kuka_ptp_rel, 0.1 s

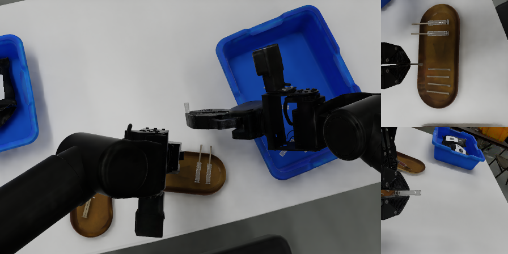R joints -27 -33 52 -71 -79 30 12, 440 -59 108, 33 70 -63, 22 -70 -67, 8. L joints -59 17 -99 -70 -67 -30 -43, 400 6 79, 21 -13 -97, 34 94 -5, 2. Camera 255 -4 1021, 18 -5 -98, -25 -97 0

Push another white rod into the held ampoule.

R: GRIP(0.0)
L: PTP_REL {A1 -0.34, A2 1.01, A3 1.52, A4 0.50, A5 -1.45, A6 2.85, A7 4.66}
L: GRIP(0.0)
